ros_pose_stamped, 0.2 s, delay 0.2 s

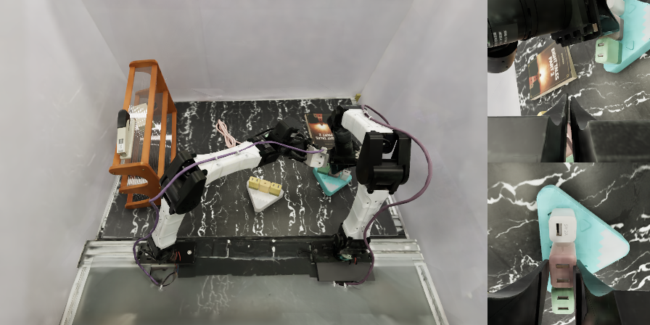R 297 -337 72, -33 -32 -89, -91 35 22, 26. L 321 -216 183, 17 -88 -45, -73 19 -66, 0. Camera -121 9 845, 51 2 -86, 0 -100 -3
right_pose: {position: {x: 0.2973, y: -0.3370, z: 0.0723}, orientation: {x: 0.569, y: -0.787, z: 0.033, w: 0.235}}
right_gripper: {position: 0.0260}
left_pose: {position: {x: 0.3212, y: -0.2156, z: 0.1832}, orientation: {x: 0.384, y: -0.759, z: 0.507, w: 0.142}}
left_gripper: {position: 0.0000}

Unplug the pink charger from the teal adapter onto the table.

right_pose: {position: {x: 0.2958, y: -0.3380, z: 0.0743}, orientation: {x: 0.571, y: -0.785, z: 0.032, w: 0.238}}
right_gripper: {position: 0.0000}
left_pose: {position: {x: 0.3210, y: -0.2157, z: 0.1833}, orientation: {x: 0.383, y: -0.759, z: 0.507, w: 0.142}}
